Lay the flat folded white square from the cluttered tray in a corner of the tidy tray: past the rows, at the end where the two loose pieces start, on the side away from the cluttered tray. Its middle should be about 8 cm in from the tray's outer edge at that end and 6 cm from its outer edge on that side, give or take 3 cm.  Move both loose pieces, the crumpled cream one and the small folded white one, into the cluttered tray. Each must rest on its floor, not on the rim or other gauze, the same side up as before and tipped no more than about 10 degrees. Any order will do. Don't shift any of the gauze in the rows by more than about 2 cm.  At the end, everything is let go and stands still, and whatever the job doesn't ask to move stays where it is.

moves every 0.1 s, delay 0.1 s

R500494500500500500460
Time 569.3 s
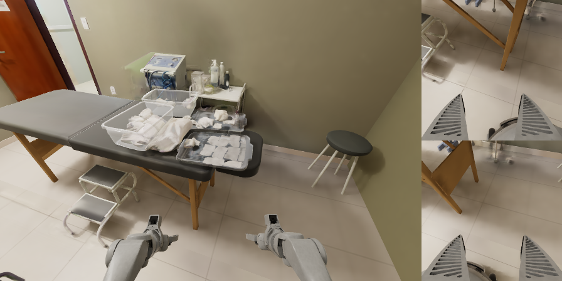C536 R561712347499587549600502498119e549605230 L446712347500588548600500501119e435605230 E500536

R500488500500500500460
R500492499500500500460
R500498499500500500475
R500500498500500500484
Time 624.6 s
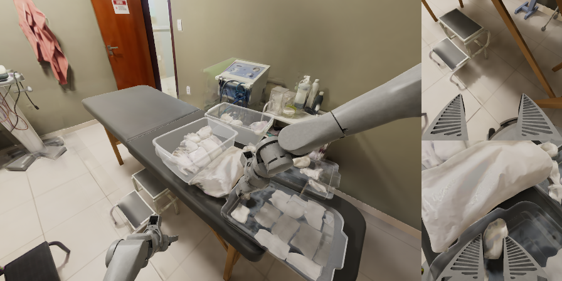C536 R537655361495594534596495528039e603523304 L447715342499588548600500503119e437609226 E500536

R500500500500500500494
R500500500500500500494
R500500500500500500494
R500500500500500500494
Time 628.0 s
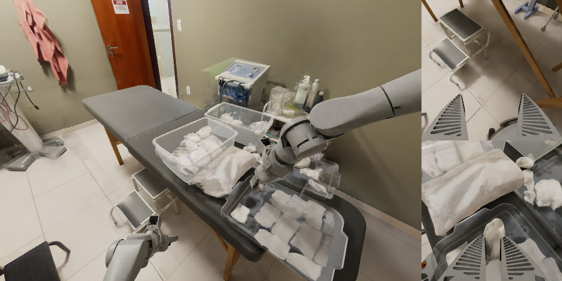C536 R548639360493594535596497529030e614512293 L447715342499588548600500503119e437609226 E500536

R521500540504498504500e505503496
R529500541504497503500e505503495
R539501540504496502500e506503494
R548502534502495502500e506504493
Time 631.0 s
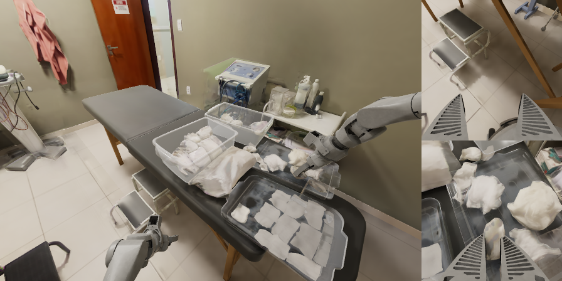C536 R603649385485594530590500544030e619523289 L447715342499588548600500503119e437609226 E500536

R498503502
R498502502
R498501501
R498500501500500501536
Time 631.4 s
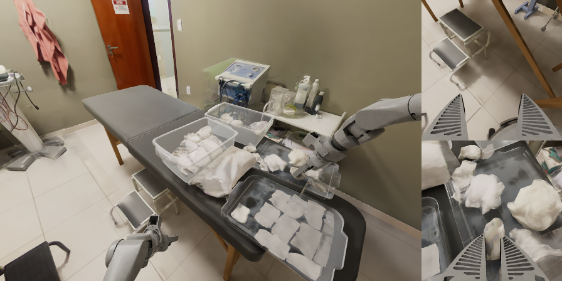C536 R603650385485594530590500544030e618524289 L447715342499588548600500503119e437609226 E500536

R498500501500500501536
R498500501500500501520
R498500501
R499500500
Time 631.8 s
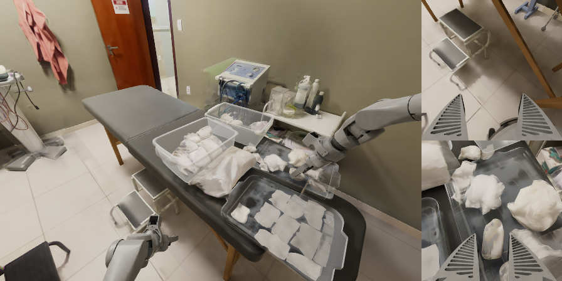C536 R603650385485594530590501544065e618524289 L447715342499588548600500503119e437609226 E500536

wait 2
R500494498
R501488496
R504486494
R506490494e506498491
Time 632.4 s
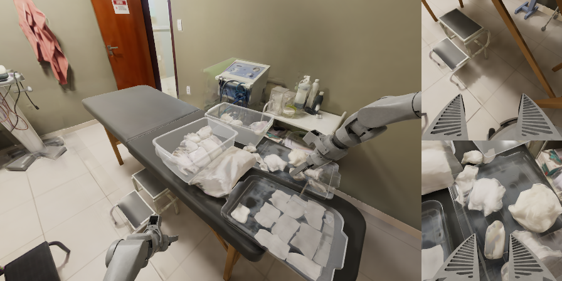C536 R602647385483594530590502544065e619523288 L447715342499588548600500503119e437609226 E500536

R505489494500500499505e506499491
R504488494500501499505
R506486495
R506489495
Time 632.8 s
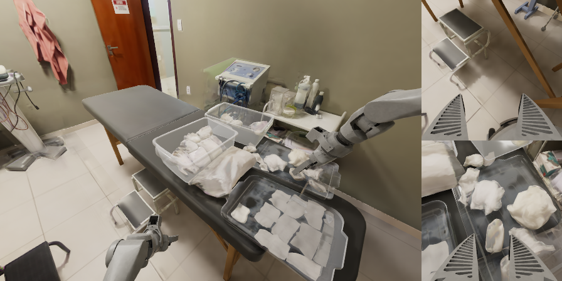C536 R603642383484594531590501544069e621521285 L447715342499588548600500503119e437609226 E500536

R506490494499500499521
R506489493499500499521
R506487493500500500511
R505490494
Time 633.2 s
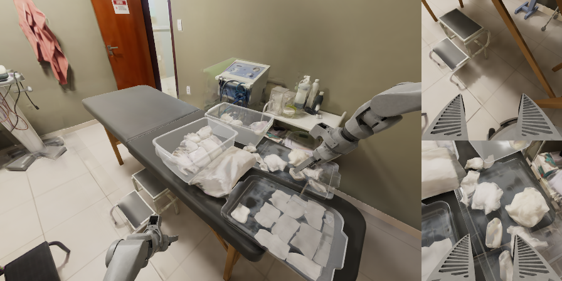C536 R604637382484594530590501544088e622518283 L447715342499588548600500503119e437609226 E500536

R505490494499500499521
R505489493499500499521
R505487493500500499510e505501490
R505489493e505503491
